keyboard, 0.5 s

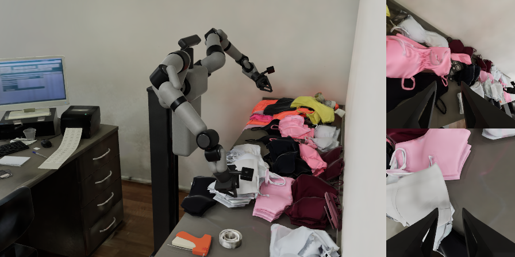R 157 726 1311, 48 82 31, -25 47 -85, 38. L 444 576 2244, 59 44 -68, -30 -66 -69, 40. Base. Camera 849, 0 34 94, 100 0 0

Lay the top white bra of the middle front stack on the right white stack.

R> a18 r38 s15 k1 z2
